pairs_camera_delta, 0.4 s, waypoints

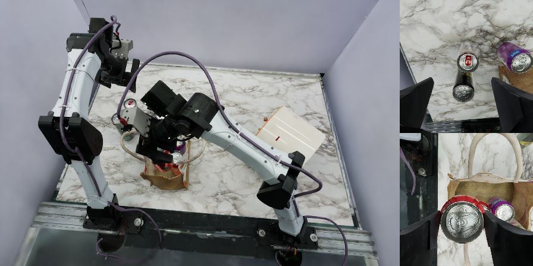R -129 51 651, -65 40 65, 1 -85 53, 66. L -283 -172 809, 7 8 99, 98 19 -9, 90. Camera 855, 2 -48 -88

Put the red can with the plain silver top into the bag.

R: position x=-8 y=-13 z=-24 rotation rx=+2.0 ry=-5.7 rz=+0.0 grip=-41 | L: position x=+0 y=+0 z=+0 rotation rx=+0.0 ry=-0.1 rz=+0.0 grip=+1
